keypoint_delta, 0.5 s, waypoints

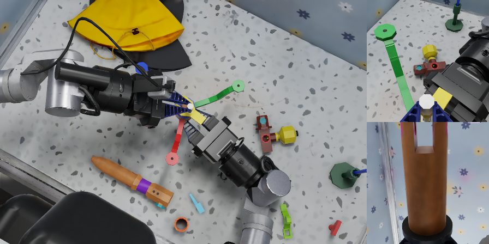R -2 1145 242, -72 0 70, -70 0 -72, 22. L 9 1027 227, 87 49 -6, -7 0 -100, 13. Camera 1317, 0 98 18, 100 0 0

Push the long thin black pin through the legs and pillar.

R500500500485500484515500516 L500515500500501513498501488
